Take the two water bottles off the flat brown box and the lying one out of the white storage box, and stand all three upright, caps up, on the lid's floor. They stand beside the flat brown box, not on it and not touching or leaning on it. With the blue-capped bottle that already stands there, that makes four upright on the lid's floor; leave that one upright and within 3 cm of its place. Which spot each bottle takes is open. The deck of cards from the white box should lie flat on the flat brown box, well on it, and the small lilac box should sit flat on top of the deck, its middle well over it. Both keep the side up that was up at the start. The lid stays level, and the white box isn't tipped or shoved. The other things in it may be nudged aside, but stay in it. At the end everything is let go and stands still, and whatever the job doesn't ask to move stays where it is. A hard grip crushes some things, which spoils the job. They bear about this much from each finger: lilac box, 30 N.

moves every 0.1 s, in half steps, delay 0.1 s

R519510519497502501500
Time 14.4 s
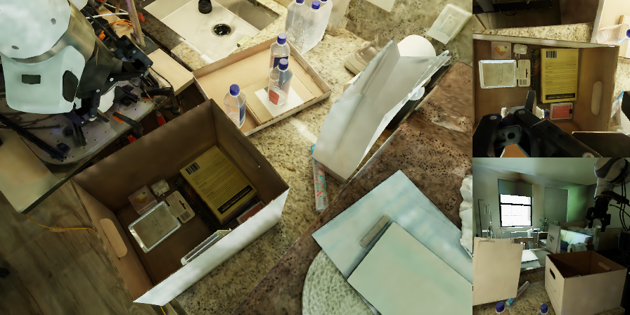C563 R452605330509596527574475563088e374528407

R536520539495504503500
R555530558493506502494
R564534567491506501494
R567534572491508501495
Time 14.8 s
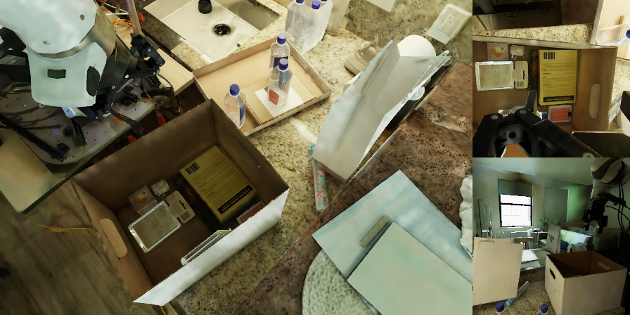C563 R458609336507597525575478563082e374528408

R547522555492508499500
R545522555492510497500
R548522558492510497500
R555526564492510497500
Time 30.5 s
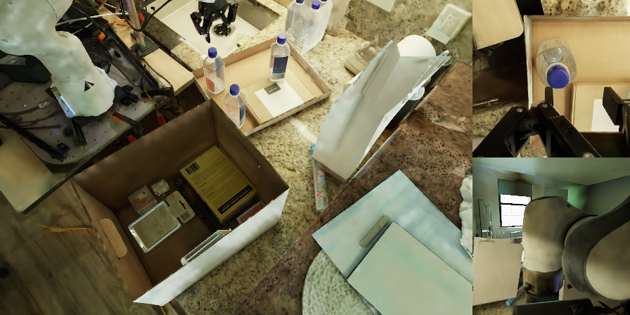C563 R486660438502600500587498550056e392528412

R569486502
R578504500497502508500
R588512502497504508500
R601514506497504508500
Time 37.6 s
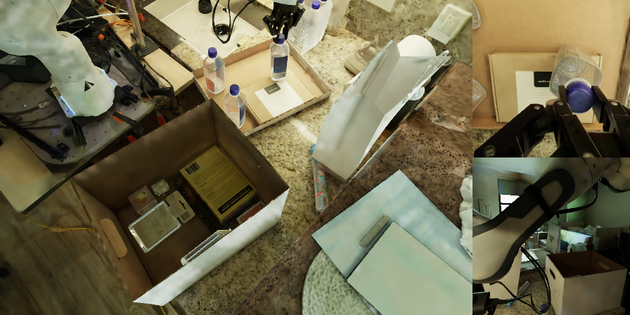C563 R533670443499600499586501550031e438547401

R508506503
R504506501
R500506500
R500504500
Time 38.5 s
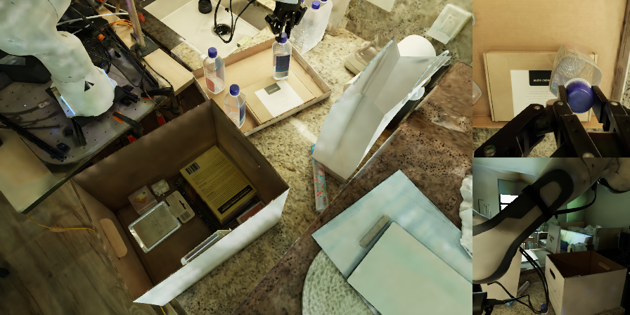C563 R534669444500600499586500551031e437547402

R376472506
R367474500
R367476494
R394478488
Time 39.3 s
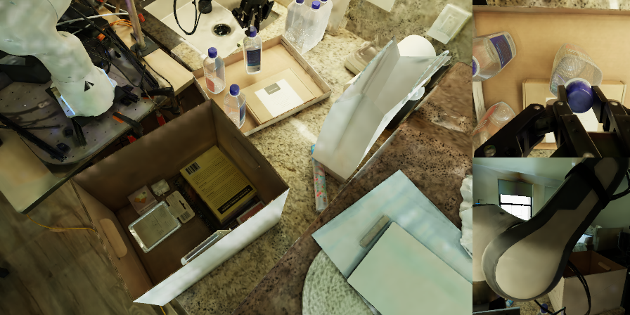C563 R508668449499600500586500551031e421536405

R434504484
R453516482
R465524486
R471526486
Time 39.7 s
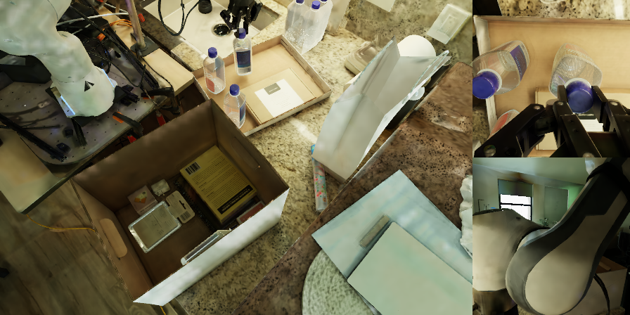C563 R501671448500600500586500551031e417534407

R478518489
R483518488
R487518487
R489520488
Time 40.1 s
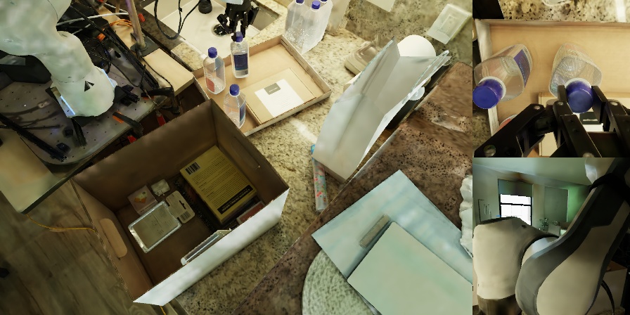C563 R500674448500600500586500551030e418535406

R489520488
R489520488
R489518490
R489512490
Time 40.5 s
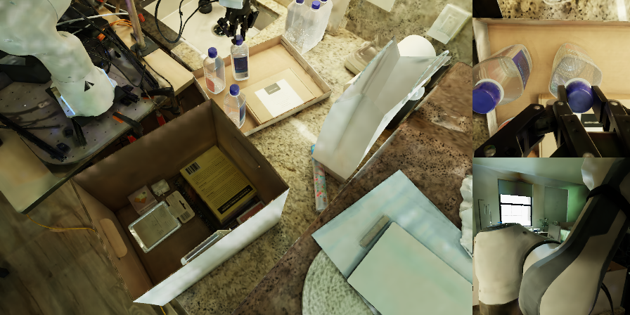C563 R500677448500600500586500551030e420536406

R488506492
R486504491
R486504491
R486504491
R486504491
R486504491
R486504491
R486504491497500501525
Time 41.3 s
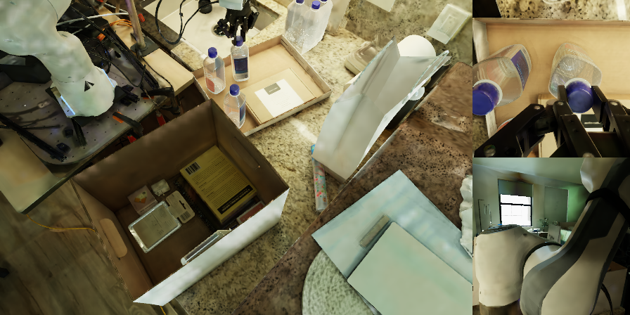C563 R500677448500600500586500550030e421536406

R486504491497500501525
R486504491497500501525
R494500494497500501516
R501494498500500500508
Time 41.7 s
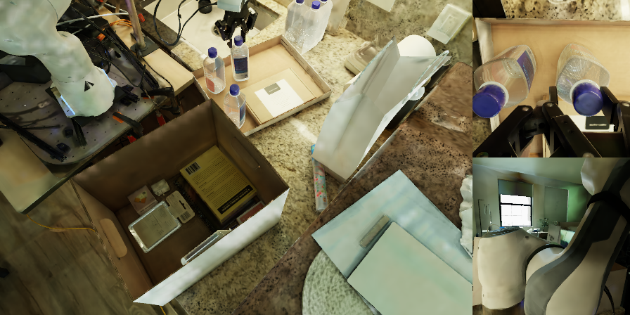C563 R498678447499600500586501550052e421536406

R504492499
R504492499
R504492499
R504492499
R504492501
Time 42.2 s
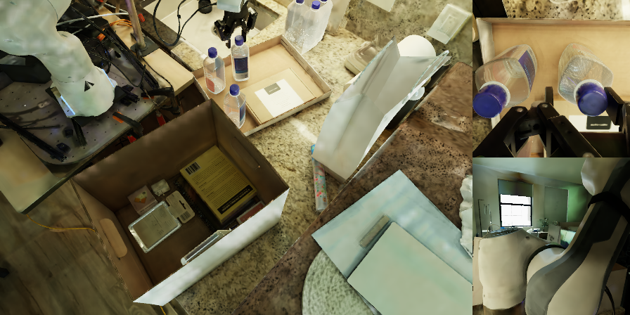C563 R498678447499600499586501550055e420536406

R502494501
hold
R499470502
R497444501
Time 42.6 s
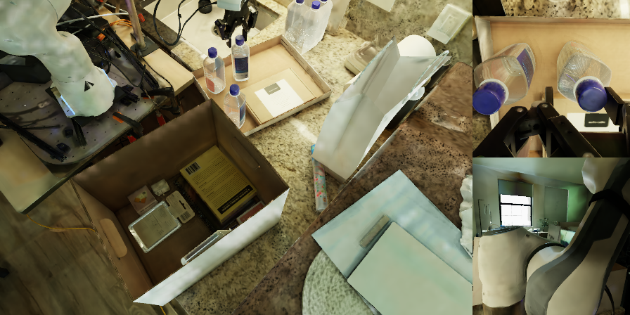C563 R499677447500600499587500550055e419535406

R497410476499504497500
R493386451497506497500
R489398425496510494500
R482420408496512494500
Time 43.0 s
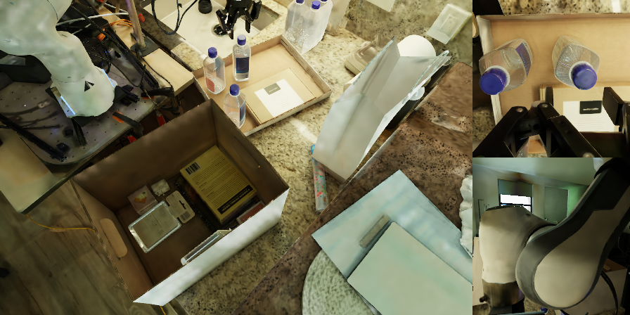C563 R501666444502600501589497546055e411532407

R476446401496512494500
R473470422497508497500
R475476422497508497500
R479474422497510495500
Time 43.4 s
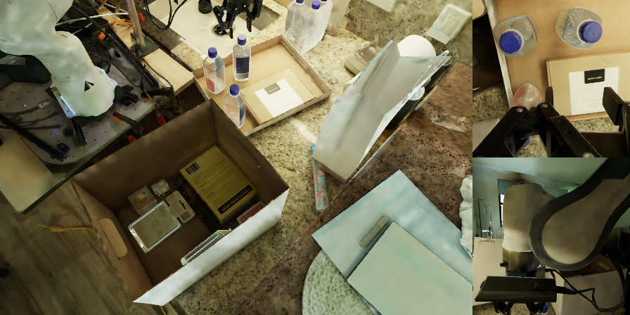C563 R501656431507600499592494540055e397529409

R483468412498512493500
R485474430499510496500
R484474427500510494500
R485476425500512494500
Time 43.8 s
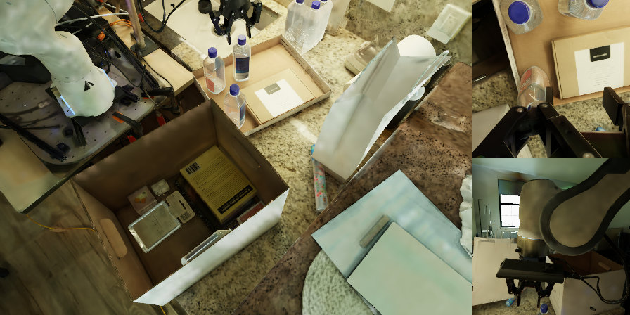C563 R501651420511599498594490533055e391528410

R484474413501514492500
R485480430500510494500
R486482428503510492500
R486484426504512493500
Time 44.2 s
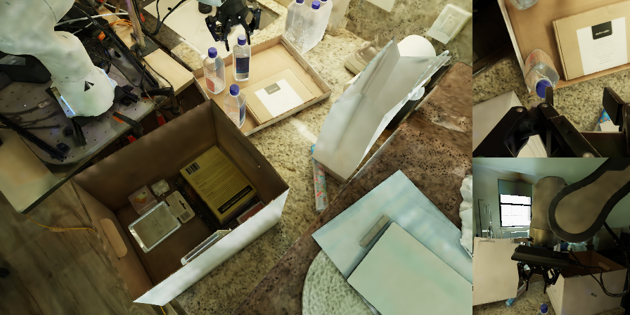C563 R500647410514599498596487526055e386528411

R486484413505514491500
R490488429503510492500
R488492427505512491500
R487492424506514489500
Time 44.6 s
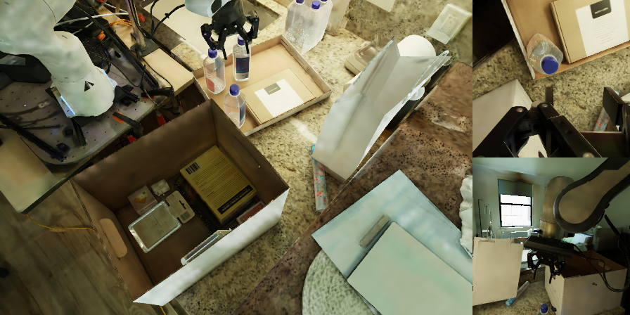C563 R499644398517598499597483518055e382528411

R486492413508516490500
R486496428505512491500
R486498428507512492495
R485500424509514490495
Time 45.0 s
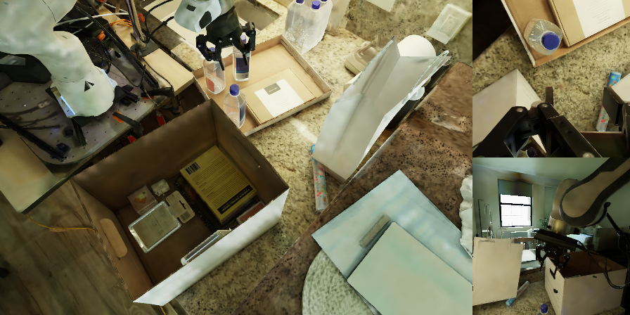C563 R498642387522598501597478509055e380528410

R484502413510518489495
R487504430507514492500
R486506428509514492500
R485508425511516491500
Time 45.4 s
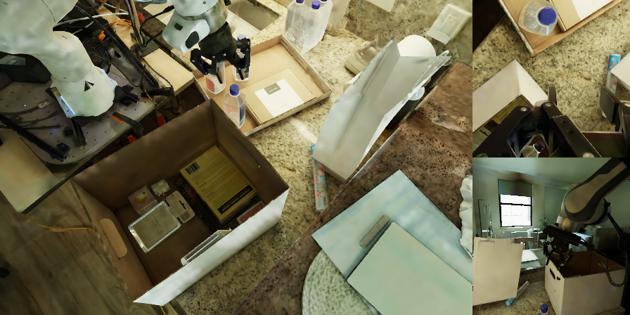C563 R496641374527596504596473497049e379528408

R484510413514518490500
R486512428511514493500
R488520427511514493495
R491526424511516493495
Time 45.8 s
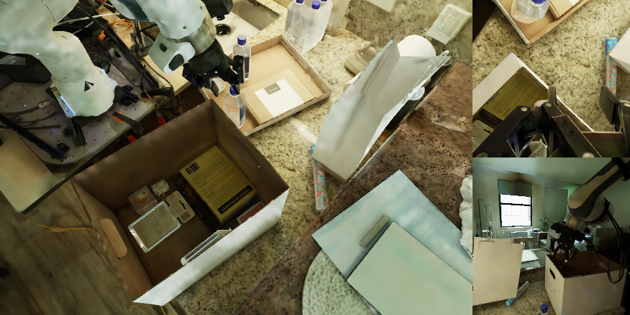C563 R494640364532594507594469487049e378528406

R491532413513520492500
R493530426510514495500
R496536423508516494494
R502540418508518494494
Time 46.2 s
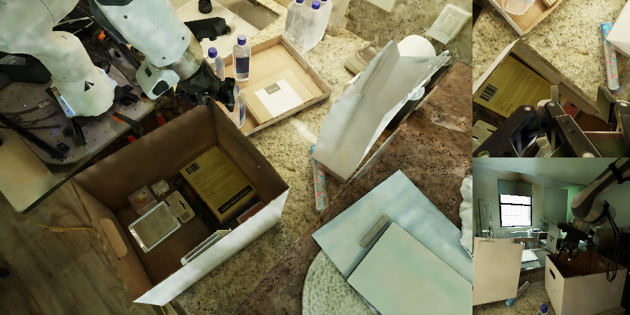C563 R491642353538592510591466476044e380527403

R503546408508522494500
R504542423507516498500
R504550423504516499500
R507558420503518499500
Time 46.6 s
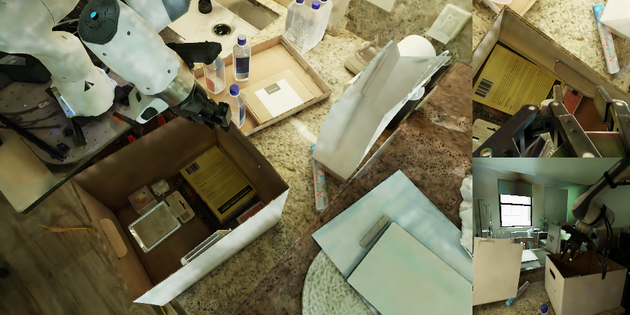C563 R490646342542590510586464464038e386527399

R507566414503522497500
R505560428503516499500
R507568429499516502500
R509574427497518503500
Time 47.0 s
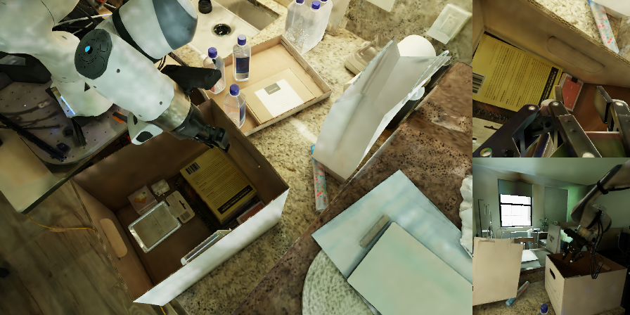C563 R490653332546589507580462454038e393528394

R510584423497522503500
R508572437497516503500
R507580439496516505500
R510586438494516504500
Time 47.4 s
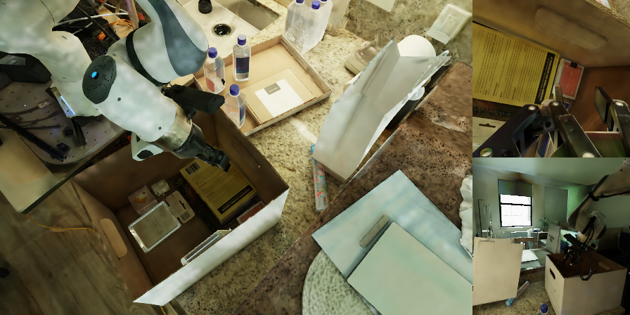C563 R490660326546589503576462447038e401530389

R511596434494520506500
R511582447494514506500
R514588450493514508500
R515592448491516508500
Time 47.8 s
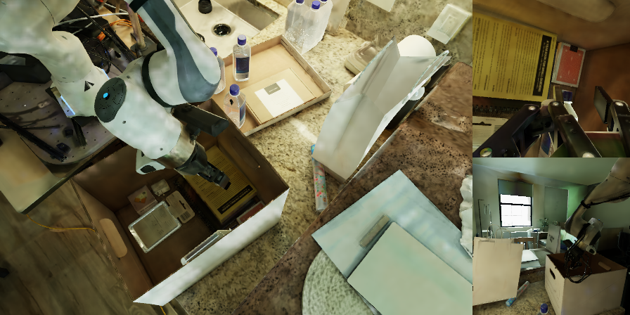C563 R491671318545589496570462439038e412535384

R516602444489518507500
R513588454492514506500
R511590453493514508500
R511586453493514508500
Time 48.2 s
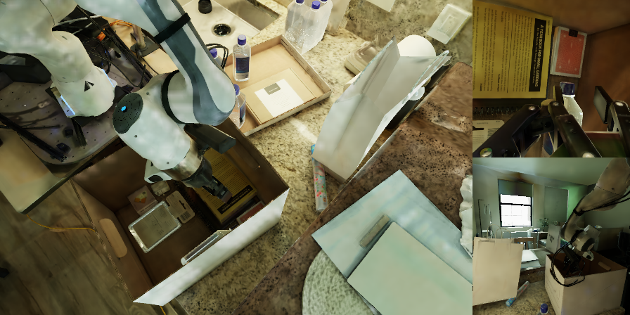C563 R492680313543590490565461435038e421540379

R511582455492514506500
R509576459492512506500
R507570465494510506500
R505552472496506505500
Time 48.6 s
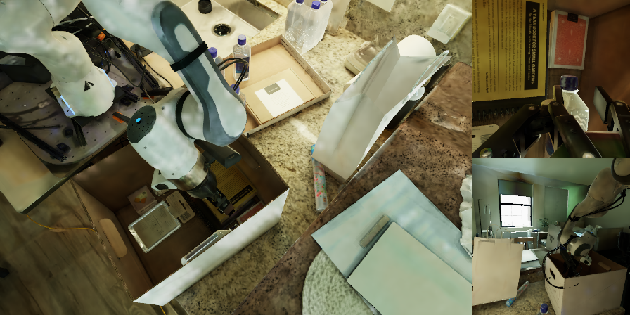C563 R493689308540590484561461431038e428546375

R506546477496504505500
R503540478494504504500
R502538480495504503500
R502538482497504503500
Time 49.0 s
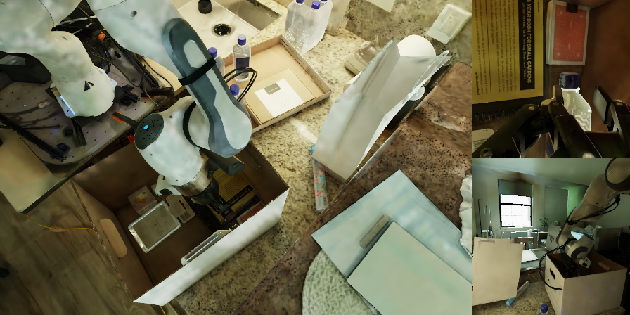C563 R494693306539590481559460430038e432550373

R502540482496504505500
R499540483496504505500
R501538485496504505500
R500534487
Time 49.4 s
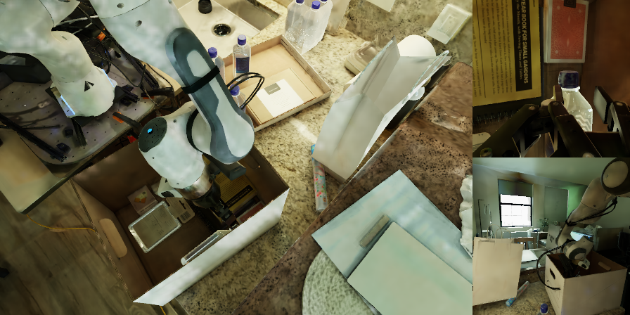C563 R494696304538590480557460429038e434552371

R499528491
R498522493
R497520495
R497520495
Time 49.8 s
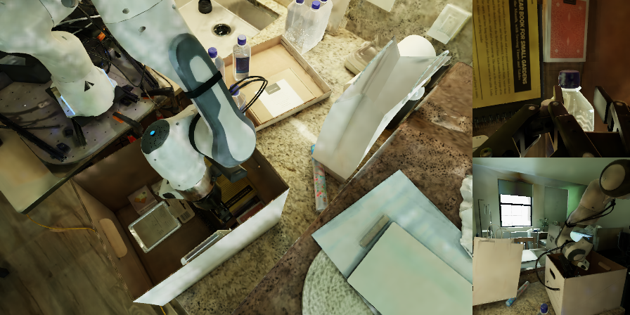C563 R495697303538590479557460428038e435553371

R497520495
R497518495
R497514495
R499506497
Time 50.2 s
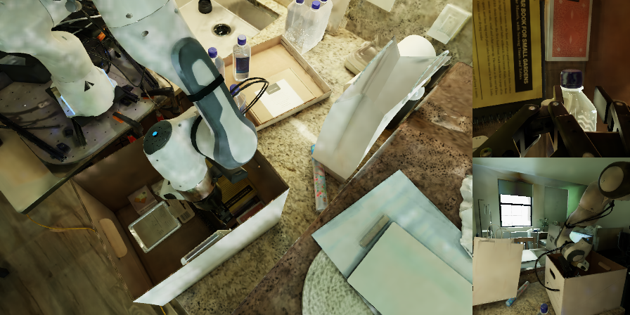C563 R494699303537591479557460429038e436554370

R501500498
hold
R500496500
hold
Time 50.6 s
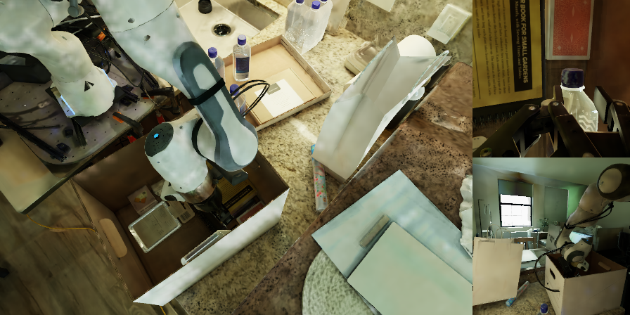C563 R494700302536591479558460429038e436555369

R499498502
R499498502
R499498502
R499498502
R499498502
R499498502
R499498502
R499498502
R499498502
R499498502
R499498502
R499498502
R506514500496500499500
R514532496492500497500
R525546489492500497500
R530560480492500499500
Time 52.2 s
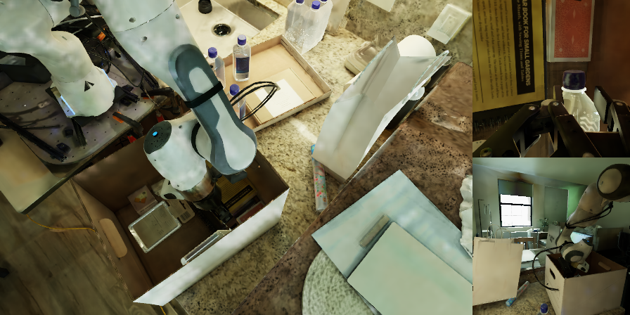C563 R495700303538590477556458429038e437556369

R529562476493500502500
R525558475
R523548476
R520538477
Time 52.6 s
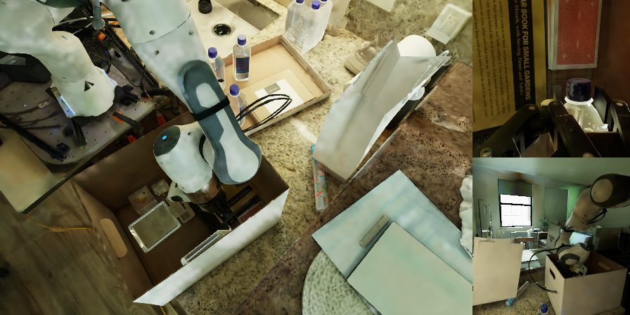C563 R498708302537589475556457429038e442562369

R518532478
R517530480
R516530482
R516530484
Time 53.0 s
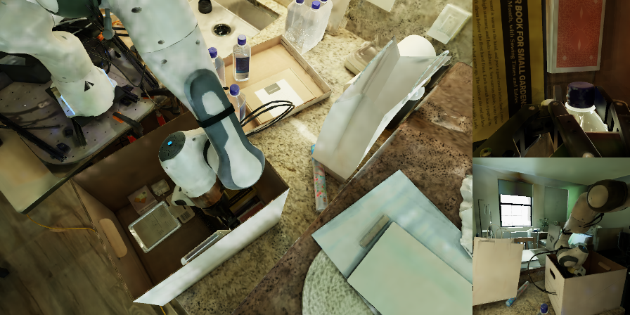C563 R499710301537589474556457429038e444565368

R513526485499498497495
R513520487499498497495
R510516489
R509514490
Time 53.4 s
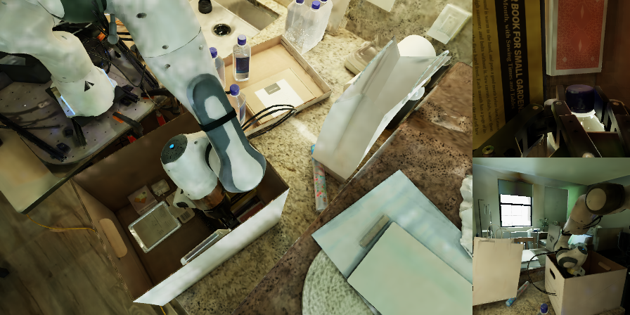C563 R499712300537589474556457429033e445567368

R509514490
R509514492
R506514494
R504514495
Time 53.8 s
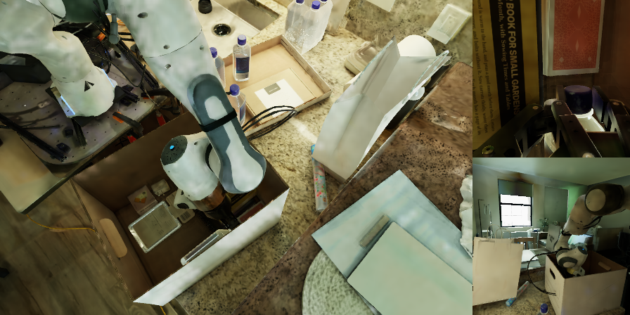C563 R500712300538589474556456430033e446567368

R503514497
R503514497
R503514497
R503514499
R500510500
R500506500
R500506500502498501482
R500506500502498501482
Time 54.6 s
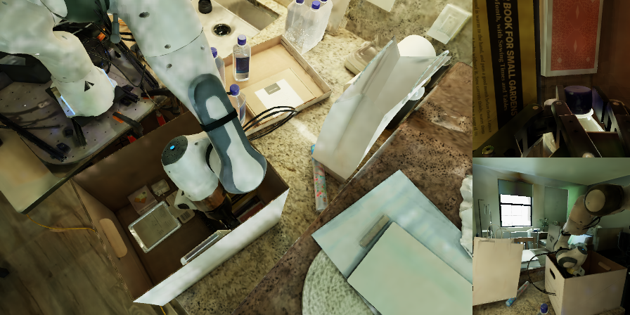C563 R500712299538589474556456430032e446567369

R498506499502498501484
R498506499502498501486
R498506499502498501486
R498506499502500501486
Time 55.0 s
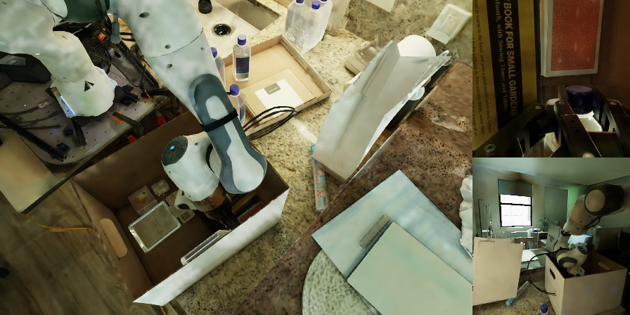C563 R500712299538589474556456430029e446567369

R497506501
R497506501
R497506501
R497506501
